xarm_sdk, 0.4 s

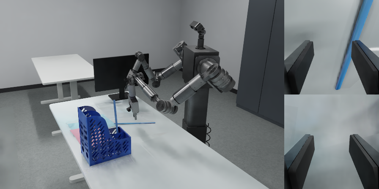R 514 -325 179, 43 5 -90, 10 -100 -1, 31. L 472 46 82, -10 -9 -99, 14 -99 8, 34. Camera 615 1835 913, -10 -93 -34, -99 11 0
right.set_servo_cartesian([513.9, -325.4, 178.6, -179.3, -25.6, 5.2])
right.set_gripper_position(324)
left.set_servo_cartesian([472.2, 46.1, 82.3, 175.5, 6.3, 7.7])
left.set_gripper_position(366)

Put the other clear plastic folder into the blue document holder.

right.set_servo_cartesian([515.2, -326.7, 179.5, -179.4, -25.8, 5.1])
right.set_gripper_position(333)
left.set_servo_cartesian([456.7, -2.0, 53.1, 178.5, 0.1, -2.2])
left.set_gripper_position(364)
